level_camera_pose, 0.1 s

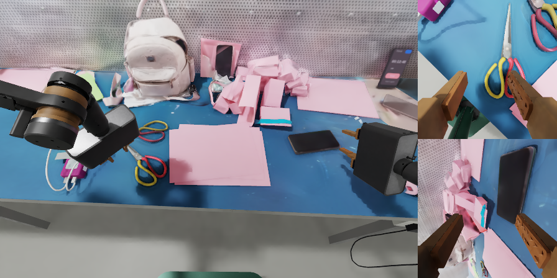R 376 457 304, -13 58 80, 9 82 -57, 46. L -247 462 270, -17 97 17, 69 -1 73, 36. Base. Head 0 57. Camera 586, 0 82 57, 100 0 0
R594614326487558580509582443046 L438616317483597517569499573036 B500500500 E500500

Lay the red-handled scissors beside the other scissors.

done
